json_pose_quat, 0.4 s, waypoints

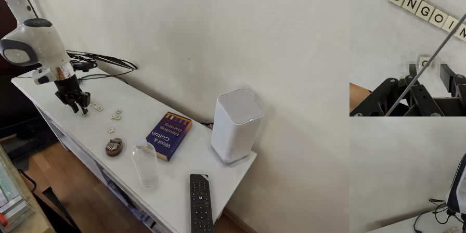R 353 83 33, -1 -1 -100, 48 -88 0, 35. Camera 164 -610 563, 53 48 -70, 65 -76 -3
{"arm": {"position": [0.353, 0.083, 0.033], "rotation": [0.003, 0.969, 0.245, -0.004], "gripper": 0.035}}

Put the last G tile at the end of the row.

{"arm": {"position": [0.355, 0.084, 0.017], "rotation": [-0.001, 0.985, 0.173, -0.002], "gripper": 0.034}}
